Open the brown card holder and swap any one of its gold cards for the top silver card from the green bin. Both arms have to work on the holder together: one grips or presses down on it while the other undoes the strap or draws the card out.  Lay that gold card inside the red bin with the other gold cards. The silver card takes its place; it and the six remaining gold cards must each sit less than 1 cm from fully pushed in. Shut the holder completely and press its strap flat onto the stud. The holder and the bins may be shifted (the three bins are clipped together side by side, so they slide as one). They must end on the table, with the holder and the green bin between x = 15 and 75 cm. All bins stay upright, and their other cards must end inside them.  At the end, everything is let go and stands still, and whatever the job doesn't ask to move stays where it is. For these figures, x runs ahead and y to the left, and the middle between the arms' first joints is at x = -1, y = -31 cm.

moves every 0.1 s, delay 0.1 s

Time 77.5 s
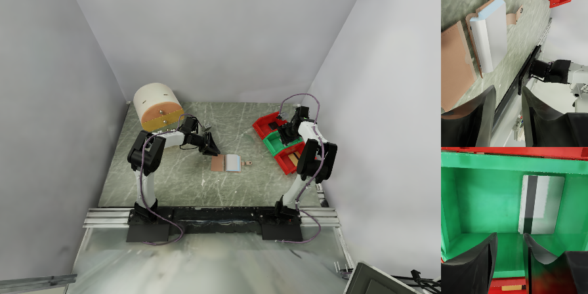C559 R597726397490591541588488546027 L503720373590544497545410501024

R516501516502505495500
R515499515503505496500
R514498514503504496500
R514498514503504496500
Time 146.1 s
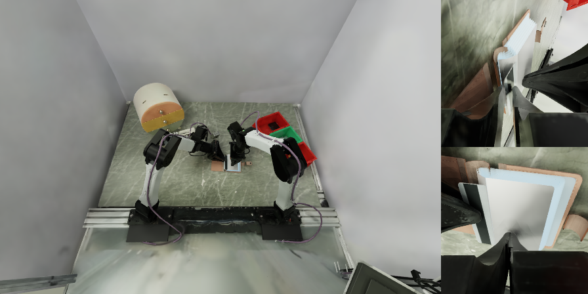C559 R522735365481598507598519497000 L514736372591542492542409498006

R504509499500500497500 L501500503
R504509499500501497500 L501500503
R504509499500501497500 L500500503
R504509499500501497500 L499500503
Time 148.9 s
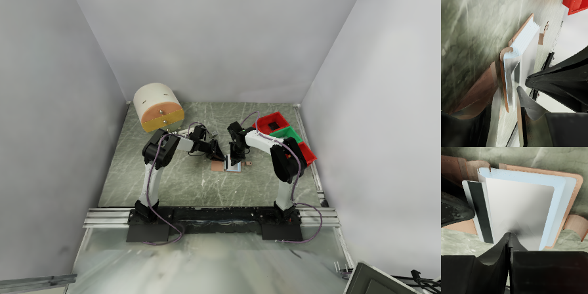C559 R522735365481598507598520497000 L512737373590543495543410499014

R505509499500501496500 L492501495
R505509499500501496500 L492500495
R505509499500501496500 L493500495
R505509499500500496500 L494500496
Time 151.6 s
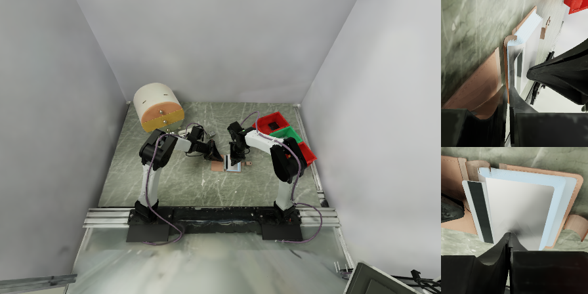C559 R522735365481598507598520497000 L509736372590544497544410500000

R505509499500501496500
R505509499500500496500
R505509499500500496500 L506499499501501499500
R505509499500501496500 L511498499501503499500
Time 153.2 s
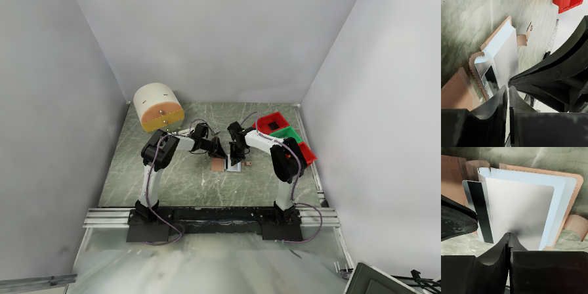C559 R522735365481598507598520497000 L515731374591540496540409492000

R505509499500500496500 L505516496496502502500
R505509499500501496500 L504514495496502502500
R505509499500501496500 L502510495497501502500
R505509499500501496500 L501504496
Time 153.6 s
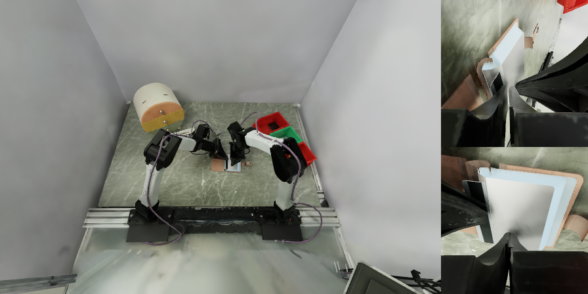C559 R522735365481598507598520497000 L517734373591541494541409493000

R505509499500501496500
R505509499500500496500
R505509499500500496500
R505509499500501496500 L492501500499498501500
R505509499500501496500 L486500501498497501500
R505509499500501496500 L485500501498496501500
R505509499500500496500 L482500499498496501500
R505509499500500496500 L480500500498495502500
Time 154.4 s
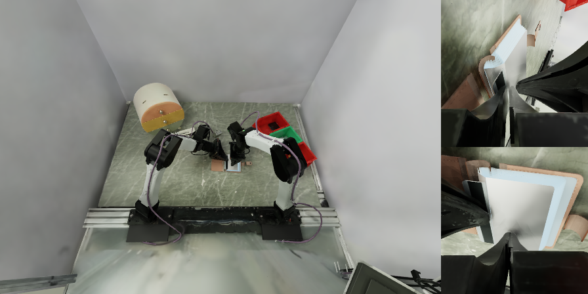C559 R522735365481598507598520497000 L516735372591541492541409495000

R505509499500500496500 L479500501499495502500
R505509499500501496500 L480499502500494502500
R505509499500501496500 L481499503500495503500
R505509499500501496500 L484499503501495503500
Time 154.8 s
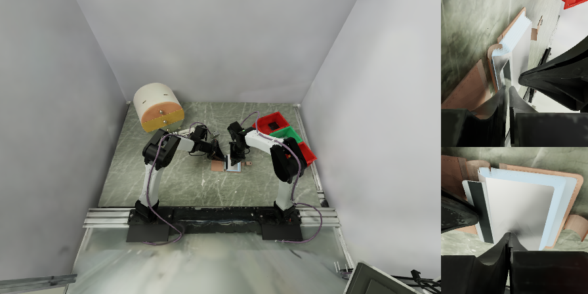C559 R522735365481598507598520497000 L513735371591541493541409499000

R505509499500501496500 L488499504501496502500
R505509499500501496500 L489502503501496503500
R505509499500500496500 L490504503501496503500
R505509500500501496500 L490504503501496503500
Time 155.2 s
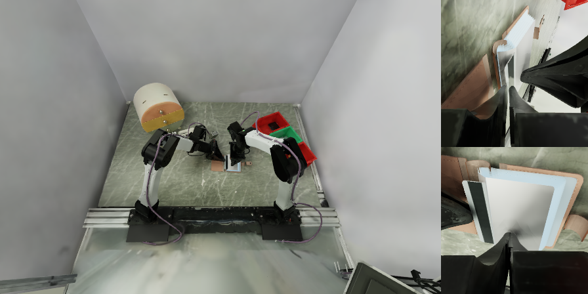C559 R522735365481598507598520497000 L512735371591541493542409500000

R505509499500501496500 L491503503502497502500
R505509499500501496500 L491503503502497502500
R505509499500501496500 L491502503502497502500
R505509499500501496500 L491502503502497502500
R505509499500501496500 L491502503502497502500
R505509499500501496500 L492501504502497502500
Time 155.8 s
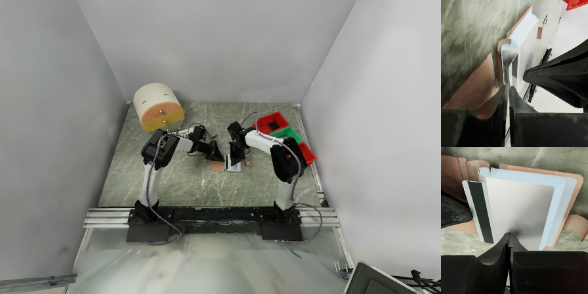C559 R522735365481598507598520497000 L511737371590543494543410502000

R505509499500500496500 L496498504503498501500
R505509499500501496500 L499494504503499500500
R505509499500501496500 L501493502503500499500
R505509499500501496500 L502493501
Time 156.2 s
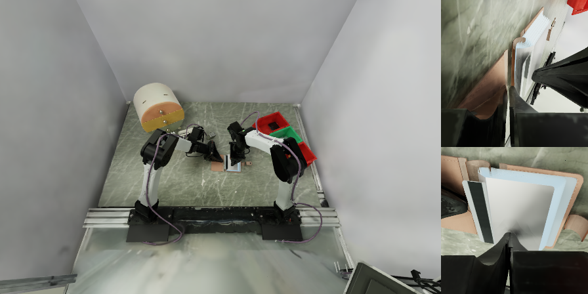C559 R522735365481598507598520497000 L509738372590544496544410502000

R505509499500501496500 L501495501
R505509499500501496500 L501498500
R505509500500501496500
R505509499500501496500
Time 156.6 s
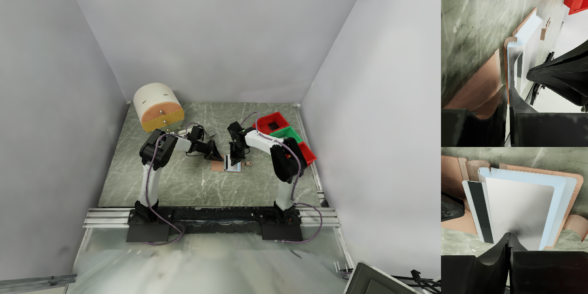C559 R522735365481598507598520497000 L510736372590544497544410500000

R505509499500501496500 L506500500501501499500
R505509499500501496500 L511500500501502499500
R505509500500501496500 L514500500502503499500
R505509499500501496500 L515500501501503499500
R505509500500500496500 L517500501502504499500
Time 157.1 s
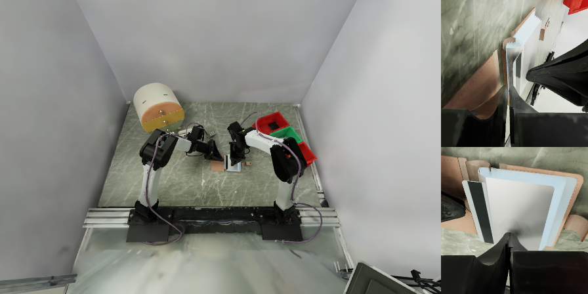C559 R522735365481598507598520497000 L511736372590543496543410499000

R505509500500500496500 L517501503502504499500
R505509500500501496500 L516503502501503499500
R505509499500501496500 L515507501500503499500
R505509499500501496500 L513510500499503500500
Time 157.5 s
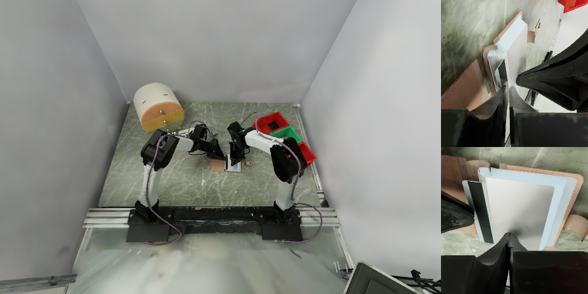C559 R522735365481598507598520497000 L514733373591542496542409495000

R505509499500501496500 L511510500
R505509499500500496500 L508511501
R505509500500500496500 L506511500
R505509499500501496500 L506511500
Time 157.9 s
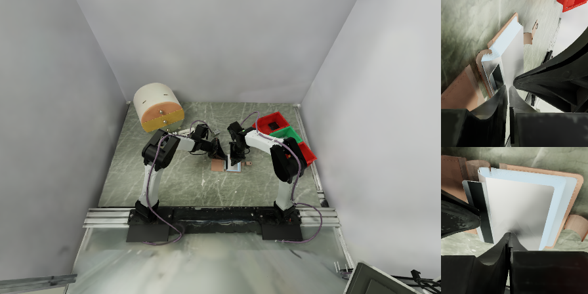C559 R522735365481598507598520497000 L515733373591542495541409493000

R505509500500501496500 L506511500
R505509499500501496500 L505510499
R505509500500501496500 L503507498
R505509500500501496500 L501504498
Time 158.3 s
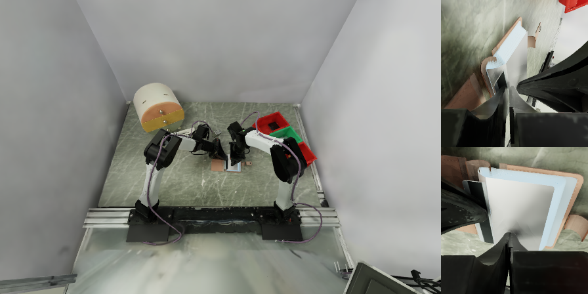C559 R522735365481598507598520497000 L516735373591541494541409494000

R505509500500501496500 L500504498
R505509499500500496500 L499504498
R505509500500501496500 L499504498
R505509500500501496500 L499504498
R505509499500501496500 L499504498
R505509499500500496500 L499503498
R505509500500501496500 L499503498
R505509500500501496500 L499503498
R505509500500501496500 L499503498
R505509499500501496500 L499503498
R505509500500500496500 L499503498
R505509499500501496500 L499503499
R505509500500501496500 L499503499
R505509500500501496500 L499503499
R505509500500500496500 L499503499
R505509500500501496500 L493499499499498501500
R505509500500501496500 L487496498499497501500
R505509499500501496500 L481496498498496501500
R505509500500501496500 L476497498498495502500
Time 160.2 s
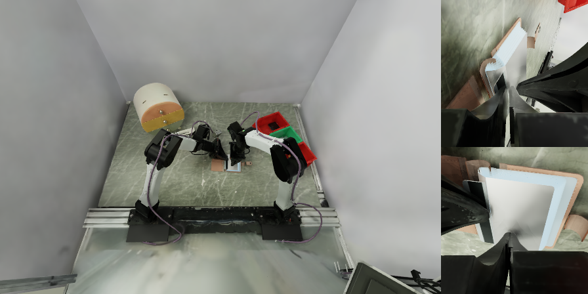C559 R522735365481598507598520497000 L516735373591540493540409494000

R505509499500500496500 L475497500497494502500
R505509499500501496500 L478497502498494503500
R505509499500501496500 L483496504499495503500
R505509500500501496500 L487496505501496503500
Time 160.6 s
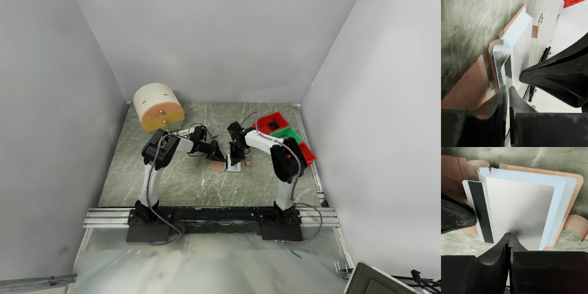C559 R522735365481598507598520497000 L513735371591540493540408498000

R505509500500501496500 L488496506501496503500
R505509500500501496500 L489496506502496502500
R505509499500501496500 L489495506502496502514
R505509499500500496500 L490496506502496502512
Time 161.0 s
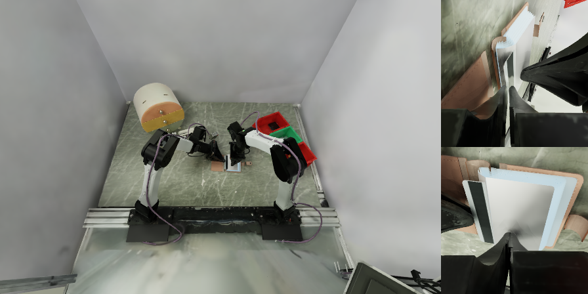C559 R522735365481598507598520497000 L510738370590544495544410502001

R505509499500500496500 L498486507504499498511
R505509500500501496500 L501489506505500498500
R505509499500501496500 L503489503504501497500
R505509500500501496500 L503489503503501497500
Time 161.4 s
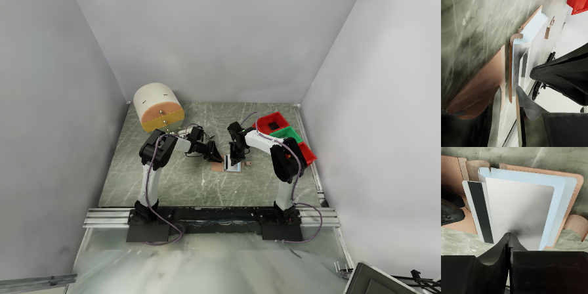C559 R522735365480598507598520497000 L509737371589545497545411502013

R505509500500501496500 L503490502503501497500
R505509500500501496500 L504494502502501497500
R505509500500501496500 L504499501
R505509499500501496500 L504501501
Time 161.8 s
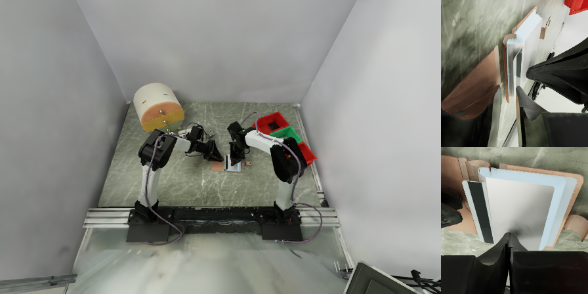C559 R522735365480598507598520497000 L509735372589545498545411500013

R505509499500500496500 L503501500
R505509499500500496500 L506502499499502498500
R505509500500501496500 L509502499499503498500
R505509500500501496500 L512502499500504498500
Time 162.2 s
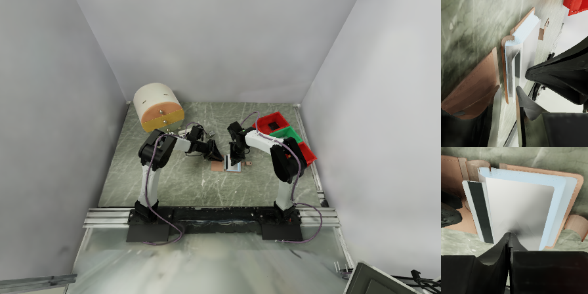C559 R522735365480598507598520497000 L509735372590544498544410499013

R505509499500501496500 L512502499500504498500
R505509499500501496500 L510502500500503498500
R505509499500500496500 L509504498499503499500
R505509499500501496500 L509505497499503499500
R505509499500501496500 L509505497499503499500
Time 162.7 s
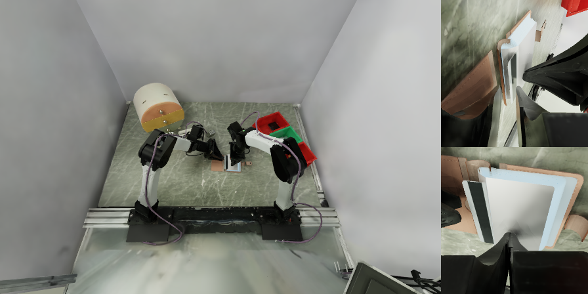C559 R522735365480598507598520497000 L510734373590544498544410498013

R505509500500501496500 L508505498499503499500
R505509499500500496500 L507505498498503499500
R505509499500500496500 L504506498
R505509500500501496500 L501505497
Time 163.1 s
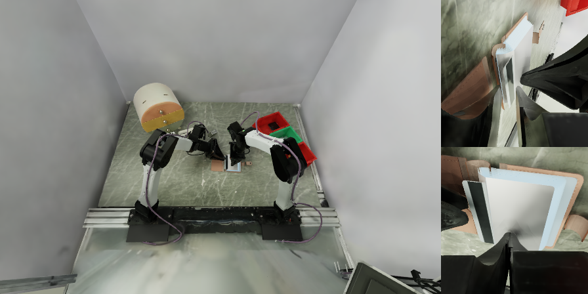C559 R522735365480598507598520497000 L512735374590543497543410497013

R505509500500501496500 L500503497
R505509500500501496500 L500499498
R505509500500501496500 L500499498
R505509500500501496500
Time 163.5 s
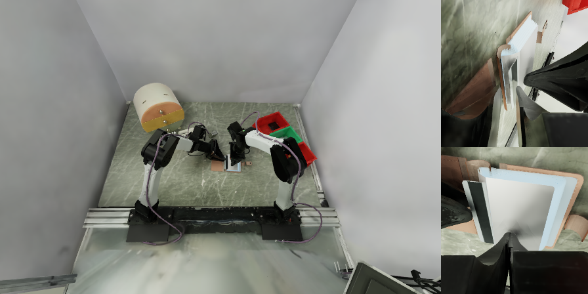C559 R522735365480598507598520497000 L512736373590543496543410498013

R505509500500501496500
R505509500500501496500
R505509500500501496500 L501500500
R505509499500501496500 L502500500
R505509500500500496500 L502500500
R505509500500500496500 L502500500
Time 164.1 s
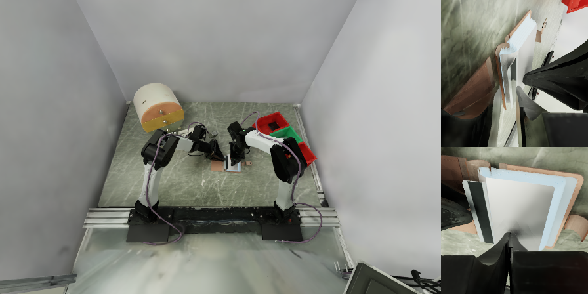C559 R522735365480598507598520497000 L512735372590543495543410498013

R505509499500501496500
R505509499500501496500
R505509500500501496500 L500501502
R505509500500501496500
R505509500500501496500
R505509499500500496500
R505509500500501496500
R505509499500501496500 L500500501501499500488
R505509500500501496500 L500500501501500500488
